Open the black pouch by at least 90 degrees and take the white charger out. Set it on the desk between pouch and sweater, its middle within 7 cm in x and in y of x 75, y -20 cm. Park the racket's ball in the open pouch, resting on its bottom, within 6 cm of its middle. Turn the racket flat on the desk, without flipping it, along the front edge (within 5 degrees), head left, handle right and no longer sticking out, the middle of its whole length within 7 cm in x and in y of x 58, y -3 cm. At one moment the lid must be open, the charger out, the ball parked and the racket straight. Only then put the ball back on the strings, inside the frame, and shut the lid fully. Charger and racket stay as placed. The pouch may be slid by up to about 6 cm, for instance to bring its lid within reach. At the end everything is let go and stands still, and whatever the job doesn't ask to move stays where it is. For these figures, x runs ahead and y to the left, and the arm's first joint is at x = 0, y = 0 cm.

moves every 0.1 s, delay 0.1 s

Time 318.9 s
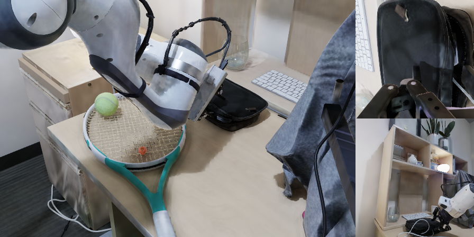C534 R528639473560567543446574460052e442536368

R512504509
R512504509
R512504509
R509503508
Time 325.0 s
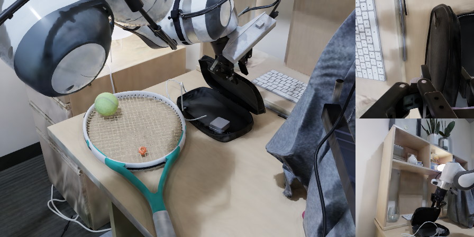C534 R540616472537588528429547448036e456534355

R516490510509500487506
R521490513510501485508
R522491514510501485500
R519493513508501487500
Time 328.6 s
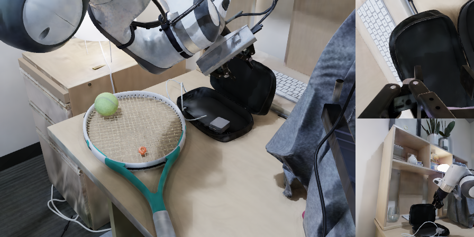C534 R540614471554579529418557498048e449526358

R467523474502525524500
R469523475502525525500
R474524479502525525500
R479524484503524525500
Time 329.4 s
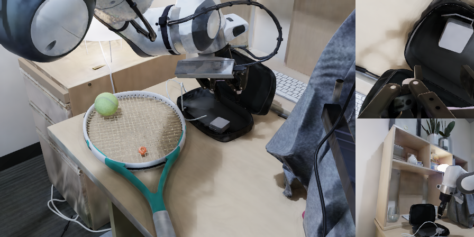C534 R532628462528595515414518547048e451530358

R492524505504517519500
R493519505504514517500
R493511505502508512500
R492505505502504509500
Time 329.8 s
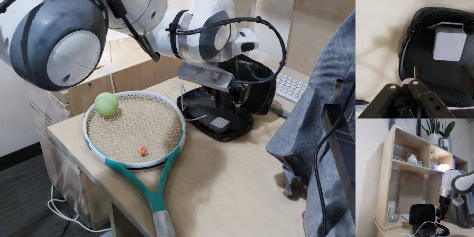C534 R533635462518597515421505562048e453537359

R491501505501501507500
R489500504500500506500
R489500502500499506500
R489500502500499506500
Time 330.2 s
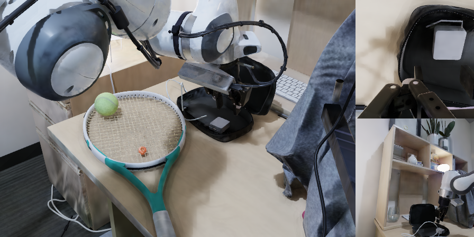C534 R532635463517597516423503563048e454539359

R491500501500499505500
R495500500500498503500
R498500500
hold
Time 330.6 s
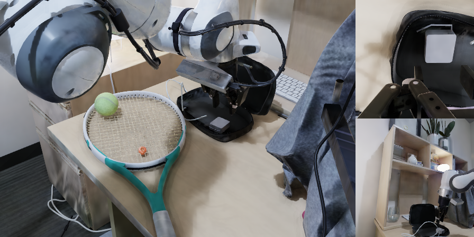C534 R530635463513598516423500563048e454540359

hold
hold
hold
hold
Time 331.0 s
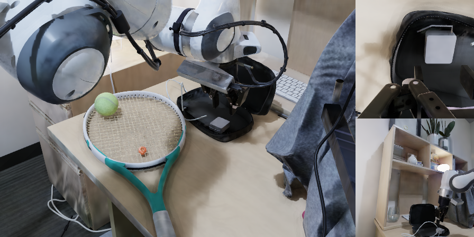C534 R530635463512598516422500562048e454540359

hold
R497506499500502500500
R493513499
R494521500
R495526501
R498525502501503499500
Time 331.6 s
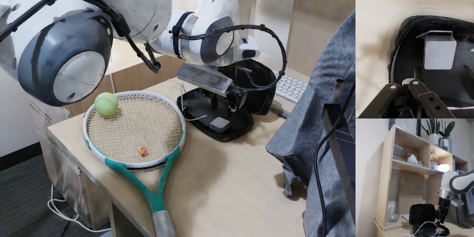C534 R529639462511598515422499562048e454542359

R501522504501503498500
R503519505501503497500
R505517506501503497500
R505511506501503497500
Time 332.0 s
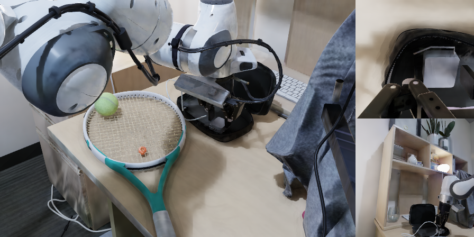C534 R528646462510598515422498562048e454545360

R506507506501503497500
R506503505501503497500
R505500505501502497500
R504500504501502497460
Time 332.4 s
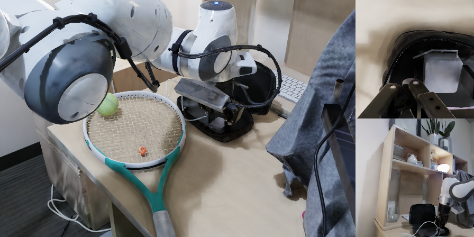C534 R528648463510598515422498563048e454548360

R503500504501502497460
R503500503501502497460
R502501502501502498461
R501501500500501499461
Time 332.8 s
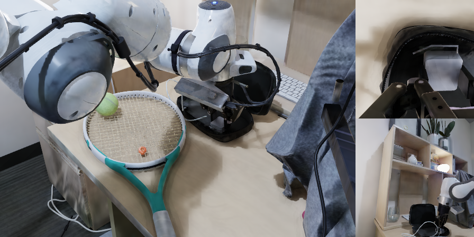C534 R529647464512598516423499564039e454548361

R500501499500501500461
hold
hold
hold
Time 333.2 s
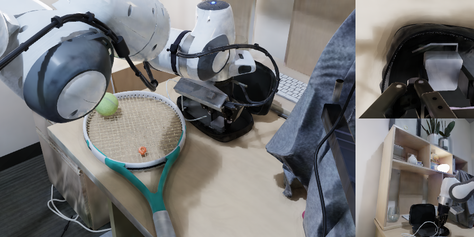C534 R529647464513598516424500564039e454548361

hold
R499490498
R498479496
R498470495
R496461494
R495466492
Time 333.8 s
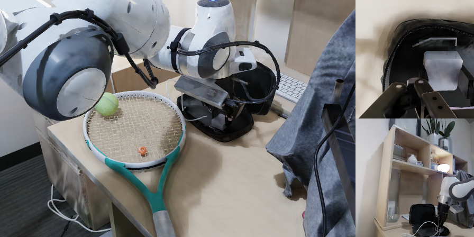C534 R530643465514598517424500565039e454546361

R493476491
R492486490
R492492490
R493494491
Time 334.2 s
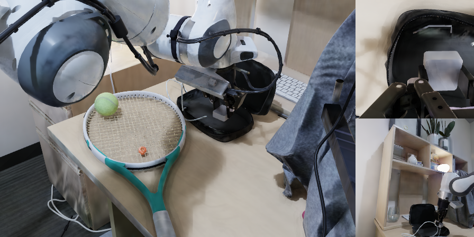C534 R530639464514597517424500565039e453542360

R493493493
R494492494
R495493496
R496496497
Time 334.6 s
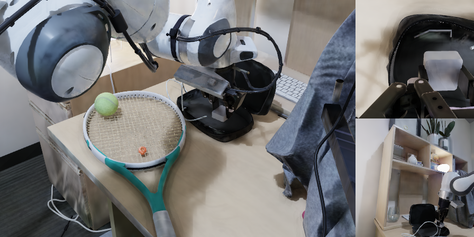C534 R529638463514598516424500565039e454540359

R497499498
R498501500
R499502501
R500502501
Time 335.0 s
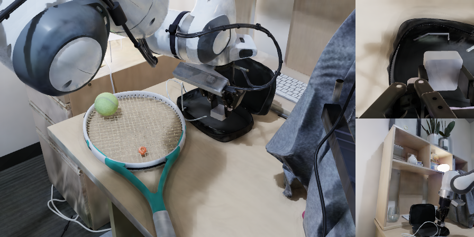C534 R528637462512598515424500564039e454538359

R501501502
R502501502
R502501502
R502501502
R502501502
R502501502
R502501502
R504500489500497499490
R505499476500495499490
R507500462500492499490
R507499451501490499490
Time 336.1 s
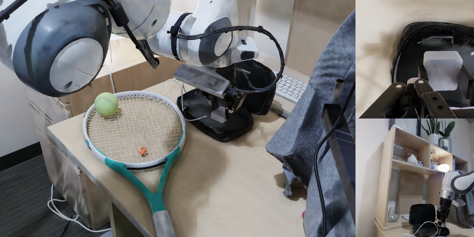C534 R529638460512598515423499564039e455537357

R504498445500489499490
R499496457500491499490
R495500460500491498490
R493504464500491498490
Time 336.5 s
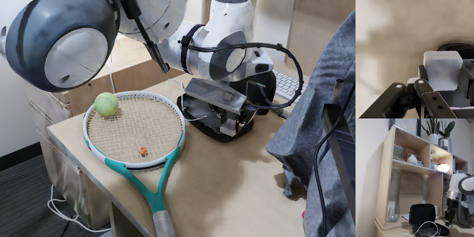C534 R534639447510598517419498559039e459530350

R493507465500491498490
R495507469500492498490
R496508475500494498490
R496507482500495497490
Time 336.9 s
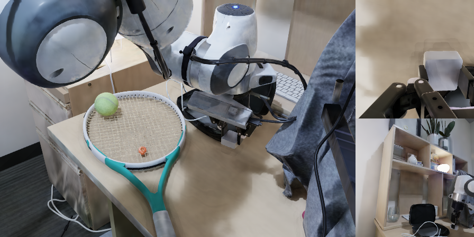C534 R533643438508598517416498554039e460527345

R496507487501495497490
R497505491501495497490
R498504493500496497490
R499504494500497497490
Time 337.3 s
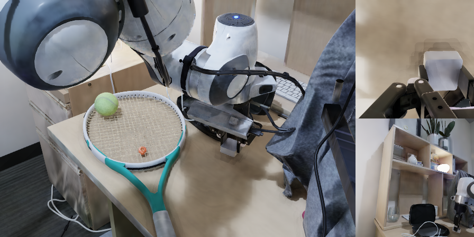C534 R532645435508598517415497553039e461526344

R500506496500497497490
R500508497500497497490
R501509497501497496490
R502508497501497496524
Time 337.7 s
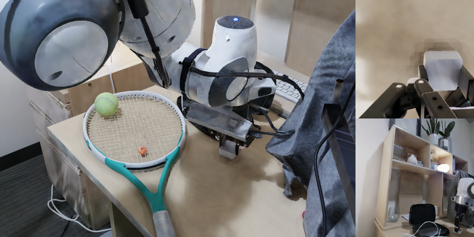C534 R532647435507598517415497553039e461526344

R503506497501497496523
R503504497500497496524
R503503498500497496517
R503503498500497496508
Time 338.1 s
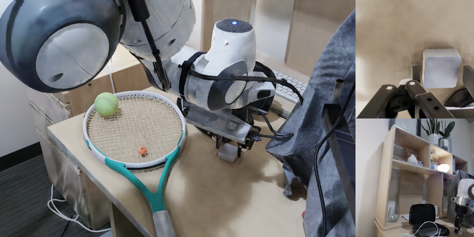C534 R532648435507598517415497553058e461527344

R503503498500497497500
R502503497500498497500
R501502498
hold
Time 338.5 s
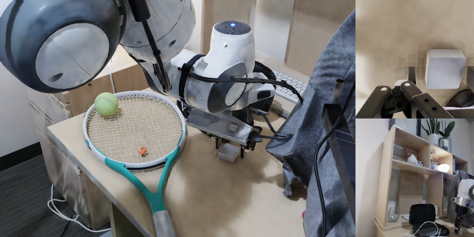C534 R533648434509598518414499551062e461527344

hold
R499498501
R499498500
R500498500
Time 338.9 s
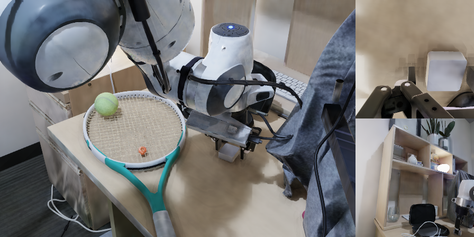C534 R532649435510598518414500550062e461527344

R501498499
R501497499
R500497499
R500498500
hold
